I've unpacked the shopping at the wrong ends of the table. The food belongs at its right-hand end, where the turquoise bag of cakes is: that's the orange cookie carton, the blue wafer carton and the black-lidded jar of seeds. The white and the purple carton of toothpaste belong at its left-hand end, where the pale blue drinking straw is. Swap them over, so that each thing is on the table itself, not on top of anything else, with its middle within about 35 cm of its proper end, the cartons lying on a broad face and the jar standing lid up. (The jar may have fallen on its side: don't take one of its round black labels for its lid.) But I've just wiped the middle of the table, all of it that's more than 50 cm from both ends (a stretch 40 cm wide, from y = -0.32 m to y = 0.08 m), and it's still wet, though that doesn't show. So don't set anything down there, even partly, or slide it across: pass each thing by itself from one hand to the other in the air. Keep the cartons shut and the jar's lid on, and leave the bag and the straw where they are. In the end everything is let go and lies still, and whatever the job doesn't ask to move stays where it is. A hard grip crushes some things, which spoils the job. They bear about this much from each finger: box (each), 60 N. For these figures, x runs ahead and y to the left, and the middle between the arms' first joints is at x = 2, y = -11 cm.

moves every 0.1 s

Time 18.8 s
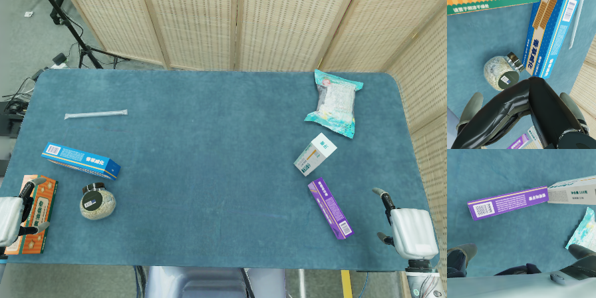C570 R599669272480589541481455588104e611596196 L389667276537581546505449586102e374595199

L498503514495501504500
L497507527490502509500
L496508548485504514500
L495512560480505518500
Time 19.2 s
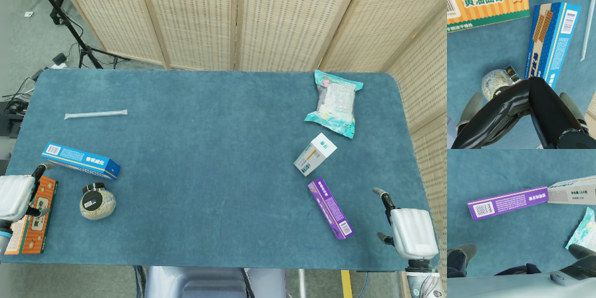C570 R599669272480589541481455588104e611596196 L387671286527591532512463592102e375588208

L495510564479505518500
L496511561479504517500
L497514547485503513492
L500519534489503509492
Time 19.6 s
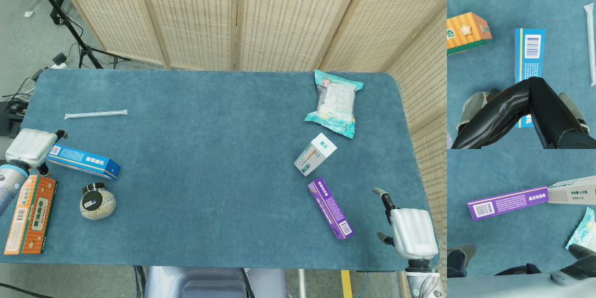C570 R599669272480589541481455588104e611596196 L384676312503600504524495597098e384580228

L500525514493501505481
L503522504498501502485
L501515498499500500495
L499505499
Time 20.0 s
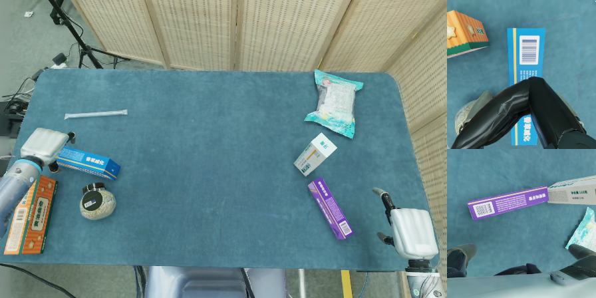C570 R599669272480589541481455588104e611596196 L385683314500600500525500597080e387584233

hold
hold
hold
L500512500
L501525500
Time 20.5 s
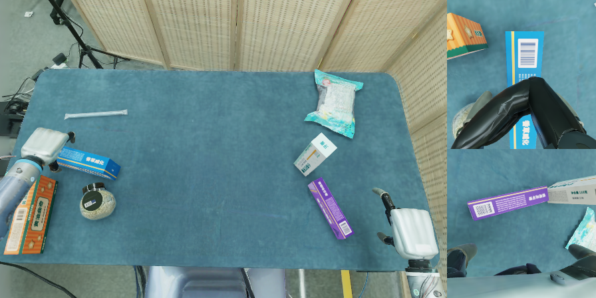C570 R599669272480589541481455588104e611596196 L384684314500600501525500597080e387586233

L502528498
L501524498
L500513500500500500460
L501505499500500500460
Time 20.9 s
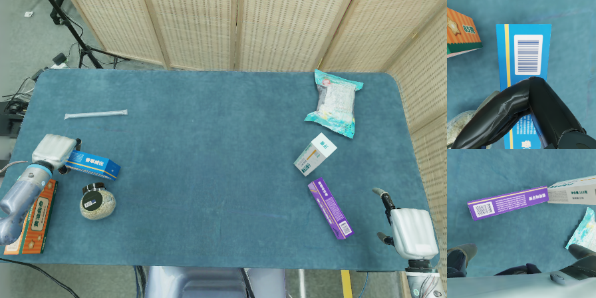C570 R599669272480589541481455588104e611596196 L385694314500600500525500597054e387594234

L500500500500500500460
L500500500500500499460
L500500500500500500460
L500500500500500500460
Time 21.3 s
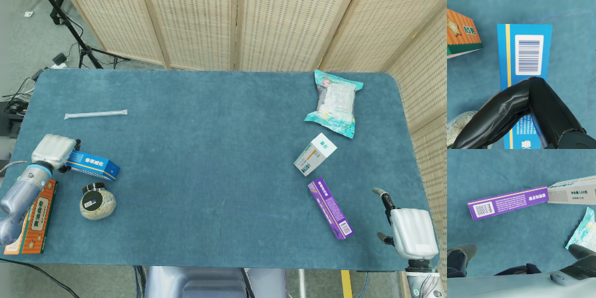C570 R599669272480589541481455588104e611595196 L384694314500600500525500597046e387594234

R492494509497502502500 L501490500
R483489518494503504500 L501480500
R470480532490505507500 L504468503502500500490
R463476540486507510500 L508462503503501500490
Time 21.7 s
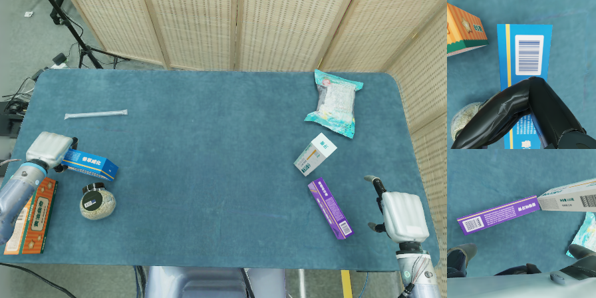C570 R590664281476592532490465593104e610586203 L386686313501600500525500597046e387588233

R455472544485508512500 L528470502508503499490
R454474542484509511500 L543478502512504498490
R449476541483509513500 L557485499512505495490
R446477541482509514500 L560485500514506496490
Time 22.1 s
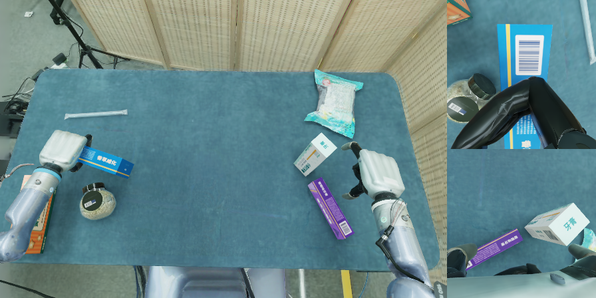C570 R574656297464592514507487599104e600568220 L404678312503599514532485594046e387586234

R439478539480510515500 L563484501515507496490
R432477539479511517500e442458538 L564485499515506495490
R427481535478512518500e440468536 L563484499515506496490
R438484525484509516500e455480525 L539490500509504497490
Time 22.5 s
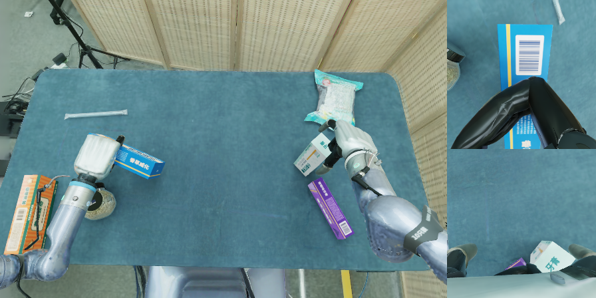C570 R558651309453588498521513597104e584557232 L428673311509594532539467586046e390597237

R432486523483510518500e456490526 L539489501509504497490
R449491515488507513500 L524491502507502498490
R447498511485509514500 L543489499509505496490
R440504511479512516500 L550486500513505498490
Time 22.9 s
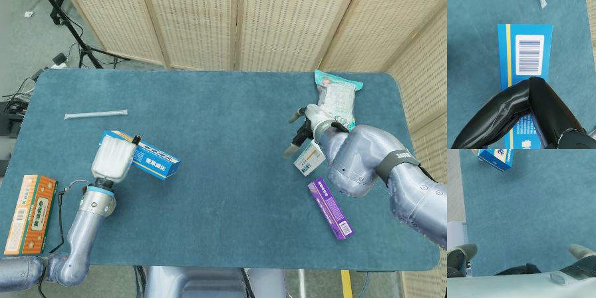C570 R538648316437577487528537589104e570557242 L442670311512590542542457580046e395605239

R429509505477514519500 L568484498515508495490
R430517496476514518500 L565484498515508495490
R442522490481509512500 L563484498515507496490
R451524487487505508500 L563484498515507496490
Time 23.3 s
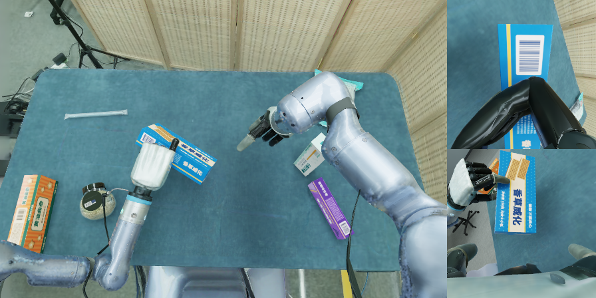C570 R515653317421558481530564571104e556570253 L465666310520580556547442566046e406618242

R467519488494502503500 L555486498512506496490
R479515491 L546487498511505497490
R491507496e499506502 L532490499508503498490
R497503499e502505501 L524492498506503498490
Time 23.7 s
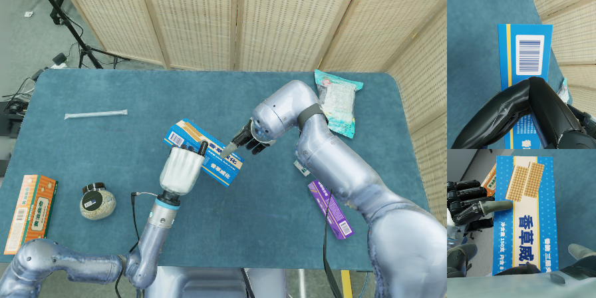C570 R505659313419555480529568567104e551575255 L485662309528570565549431553046e418627243

L511494500504501499490
L504495500
L500496501
L500497501
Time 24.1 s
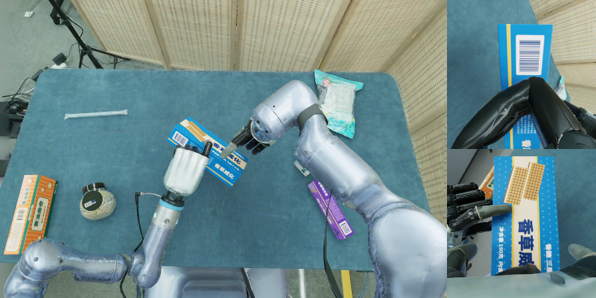C570 R505659313419555480529568567104e551575255 L486661309528569567550430551046e420628243

L501497501
L501497501
L500498500
hold
hold
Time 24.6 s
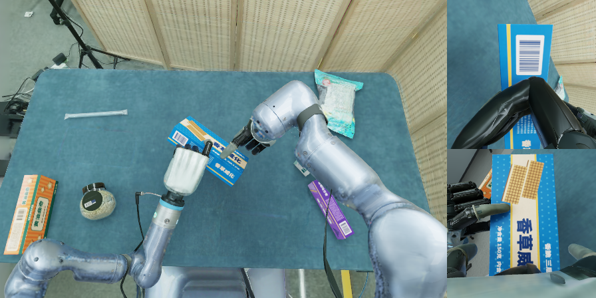C570 R505659313419555480530568567104e551575255 L486661309529568567549429551046e421628243

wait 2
R498501499500499501500
R496503498
R495503498501499502500
R494504498
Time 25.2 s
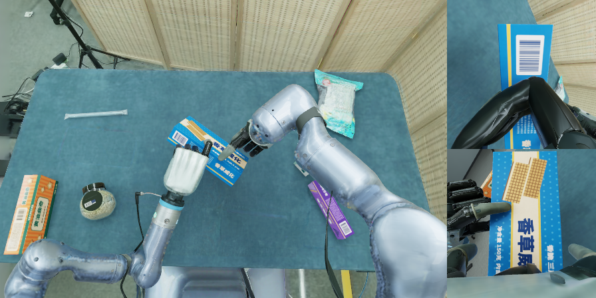C570 R504660312418554479528569567104e552576255 L486661309529568567549429551046e420628243

R495503500
R495503500
R494504498
R494504498
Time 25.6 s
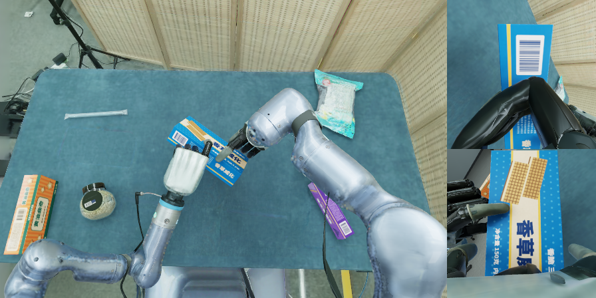C570 R502662312418553479528569567104e551576255 L486661309529568567549429551046e420628243

R493504498
R493504498
R493504498
R494504498
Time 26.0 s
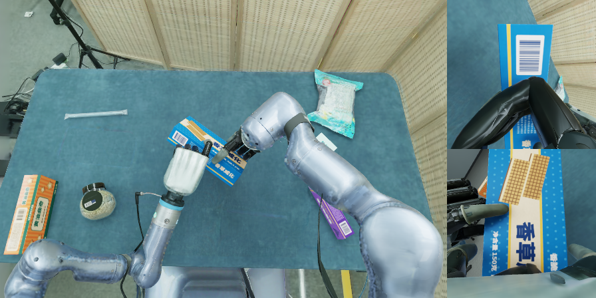C570 R500663311418553479528569567104e550577255 L486661309529568567549429551046e420628243

R494504498
R495503498
R497501499
hold
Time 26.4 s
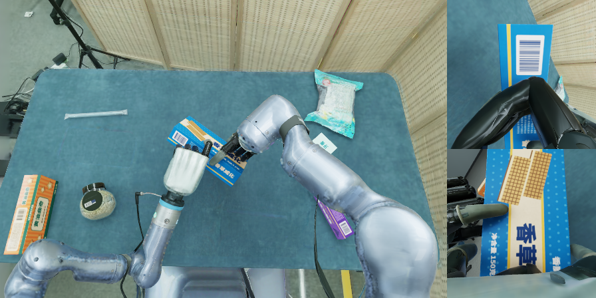C570 R498664311418553479528569567104e549577255 L486661309529568567549429551046e420628243

hold
hold
R499500500500500500460
R499500500500500500460
R498499500500500500460
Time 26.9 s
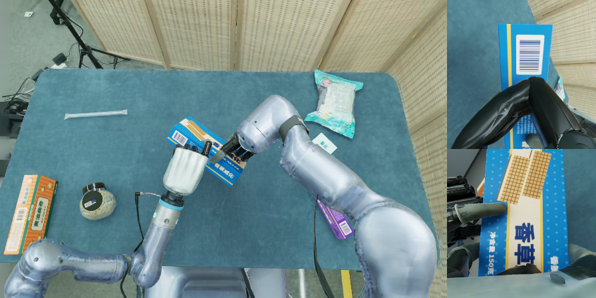C570 R498664311418554479528568568092e549577255 L486661309529568567549429551046e420628243

R499499500500500500460
R499500500500500500460
hold
hold
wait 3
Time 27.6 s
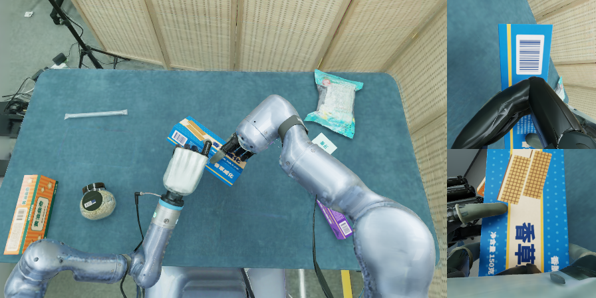C570 R498664311418554479528568567091e548577255 L486661309529568567549429551046e420628243

L501500500499501500538
L501500500499501500538
L501500500500500500526
L498500501500499500507
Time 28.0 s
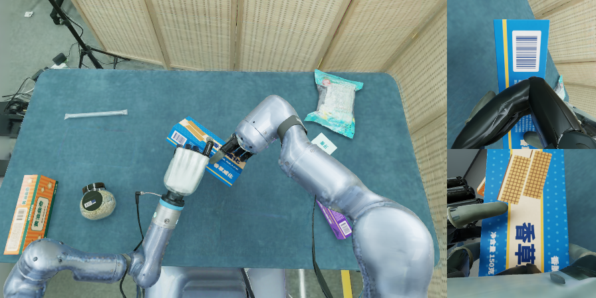C570 R498664311418554479528568567091e548577255 L487661309529569567550430551070e420628243

hold
hold
hold
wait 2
L497494494
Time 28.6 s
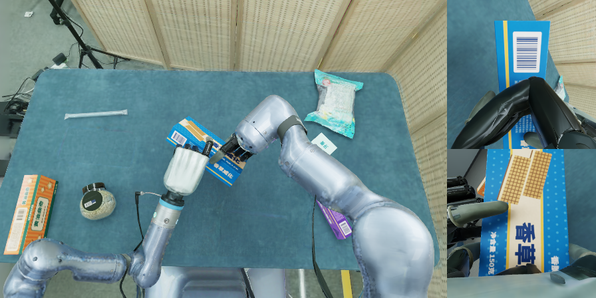C570 R498664311418554479528568567091e548577255 L486660309529569567550430551071e420627243

L495487488
L491483483500500498500
L489481481
R510491495501501499490 L486487485496498492500
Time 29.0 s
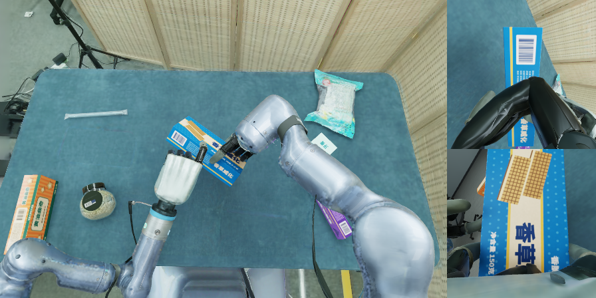C570 R498664310418554479528568567091e550576255 L483653302531568566547429552071e415625242

R521482491502502497490 L485493490493497486500
R538471486503504494490 L480499495489495481500
R549464482504505493490 L478501498487493476500
R555462480505505492490 L475503500487492475500
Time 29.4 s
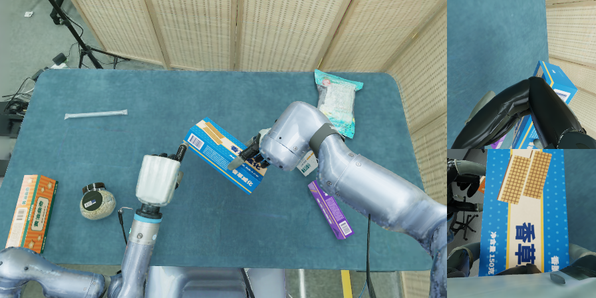C570 R513652303421560486536563568091e560562248 L476653300548566558520428566071e409626238

R558463480505506491490 L476504499487493475500
R559466479505506491490 L476504498486493475500
R560468479505507491490e532474463 L476503498486493475500
R562472479505507491490e530478461 L476503499486493475500
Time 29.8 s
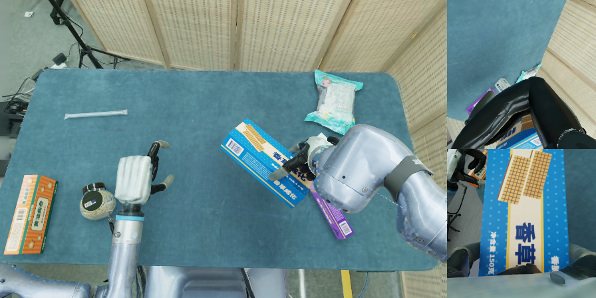C570 R536639294429570497549554569091e572549234 L466653299566555551488441580071e401627232

R563476479506507491490 L476504499486493475500
R565481479506507490490 L476504499486493475500
R565485479506507490490 L476504498487494475500
R567491480506508491490 L477504498487494476500
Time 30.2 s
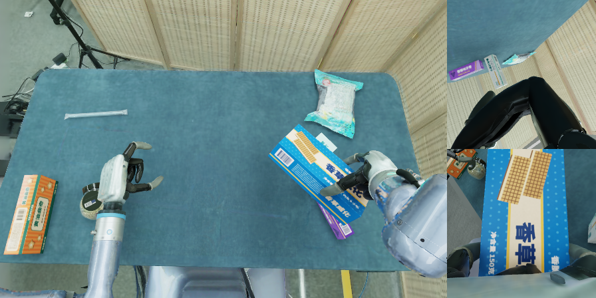C570 R562632285439578509562541567091e579541217 L457654299580537548462467587071e393624225

R568496480506508491490 L477505498486494476500
R568505480505508490490 L480503499488494479500
R567511481505507490490 L482504499490495483500
R565520482505506490490 L488502499493497487500
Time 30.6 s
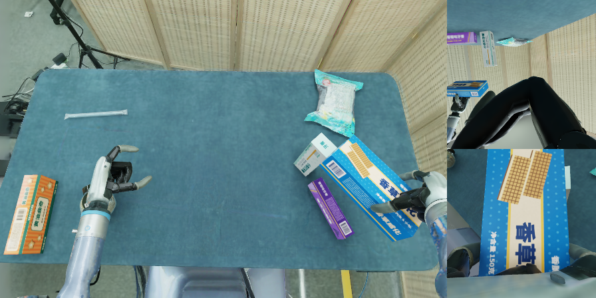C570 R588635277451584523573526563091e582538206 L450656298584520550450494587071e386619219

R564525483505506490490 L491502499495498491500
R559534484503505490490 L496501499497499495500
R557539485502505491490 L498501499
R553546486501504492490
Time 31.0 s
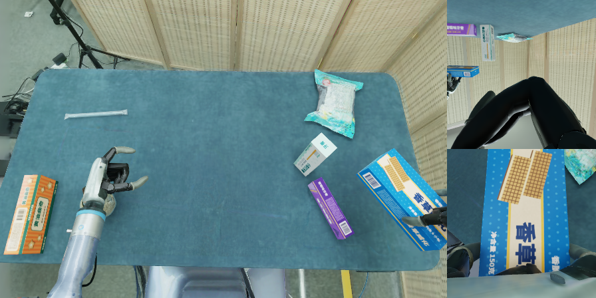C570 R612648273464587533581512557091e588546210 L448656298585517550449501586071e384617217

R551549487502504492490e536547520
R543556488501503493490e537558518
R538560489501504494490
R527565492501503495490
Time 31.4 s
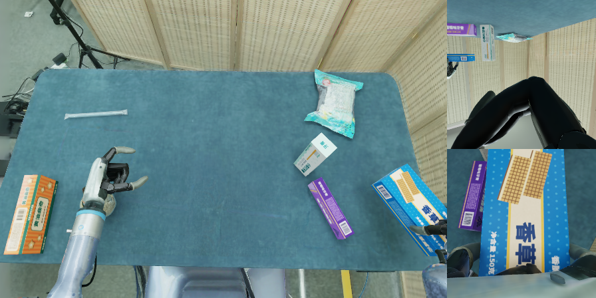C570 R630670269474589538585502552091e601567217 L448656298585517550449501586071e384617217

R520568493501502496490
R509566495
R503561496
R499547498
